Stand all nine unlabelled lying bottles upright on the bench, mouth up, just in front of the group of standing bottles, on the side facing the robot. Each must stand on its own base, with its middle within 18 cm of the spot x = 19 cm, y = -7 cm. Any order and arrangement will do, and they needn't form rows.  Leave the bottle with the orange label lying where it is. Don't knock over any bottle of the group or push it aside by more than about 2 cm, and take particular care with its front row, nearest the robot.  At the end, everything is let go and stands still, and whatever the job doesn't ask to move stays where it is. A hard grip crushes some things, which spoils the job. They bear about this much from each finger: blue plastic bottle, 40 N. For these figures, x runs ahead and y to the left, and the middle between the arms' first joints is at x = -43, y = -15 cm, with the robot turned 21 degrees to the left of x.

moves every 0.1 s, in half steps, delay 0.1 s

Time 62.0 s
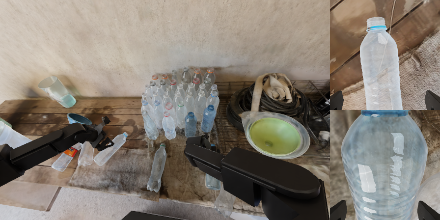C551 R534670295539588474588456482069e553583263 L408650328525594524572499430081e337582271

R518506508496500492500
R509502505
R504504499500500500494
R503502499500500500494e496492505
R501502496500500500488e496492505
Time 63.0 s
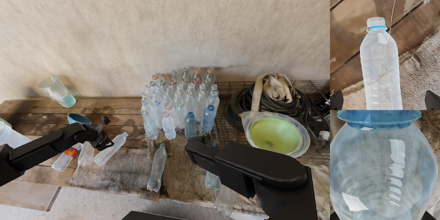C551 R537671296542587473586453482055e549580266 L408650328525594524572499430081e337582271

R498502499500500500494
R494490500502498501494
R487480500504498501504
R476456502513492504500
R470440502523488508500
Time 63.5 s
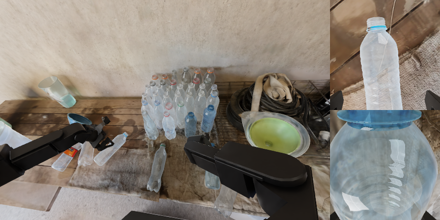C551 R534668296542588477587454482055e550578266 L408650328525594524572499430081e337582271

R465428499528486510500
R461422497533484509500e536456481
R457430496531484508500e529466484
R459438490527484509500
R480466491515490507500
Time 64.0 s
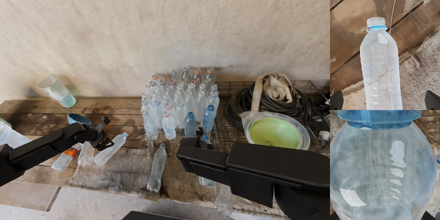C551 R526651299539592508591463481055e556571263 L408650328525594524572499430081e337582271

R493488489
R503498497
R505498497
R504498499
R504498499
R507498498
R505498497
